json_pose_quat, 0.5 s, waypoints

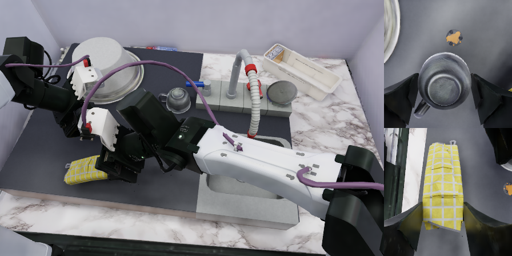R 225 185 176, 0 85 -53, 100 -1 -1, 58. L 358 282 158, 29 -52 -81, -85 -52 3, 73. Camera 3 1 695, 52 1 -85, 1 -100 0
{"right": {"position": [0.225, 0.185, 0.176], "rotation": [0.346, -0.624, -0.612, -0.341], "gripper": 0.058}, "left": {"position": [0.358, 0.282, 0.158], "rotation": [0.163, 0.830, -0.462, 0.266], "gripper": 0.073}}

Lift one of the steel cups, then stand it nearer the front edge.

{"right": {"position": [0.225, 0.185, 0.175], "gripper": 0.016}, "left": {"position": [0.328, 0.334, 0.193], "rotation": [0.182, 0.809, -0.482, 0.283], "gripper": 0.033}}
